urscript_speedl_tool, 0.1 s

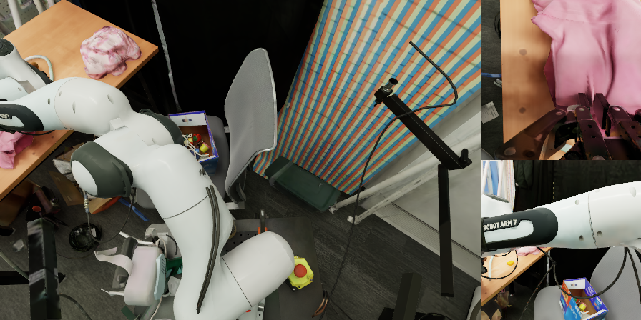R -725 739 490, -48 88 -1, -76 -41 50, 13. Camera 832, 1 90 43, 100 -1 0

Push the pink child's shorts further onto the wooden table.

speedl(in_tool([-0.050, -0.018, 0.029, 0.02, -0.05, -0.01]), a=5)
rq_move(255)
